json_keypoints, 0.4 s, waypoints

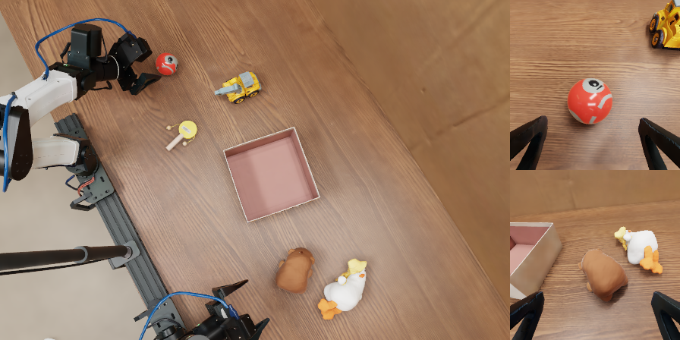R 216 -248 157, 92 3 -38, -1 -100 -9, 93. L 268 393 80, 75 -2 -66, -1 -100 2, 80. Camera 282 -126 1129, 8 14 -99, 87 -49 1
{"right": {"points": [105.5, -251.7, 203.2, 216.5, -191.9, 162.4, 215.8, -304.2, 151.8]}, "left": {"points": [177.8, 394.5, 158.8, 267.9, 342.5, 80.8, 268.6, 442.6, 79.2]}}

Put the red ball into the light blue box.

{"left": {"points": [217.7, 400.8, 104.7, 308.2, 349.6, 26.9, 309.3, 449.2, 26.4]}}
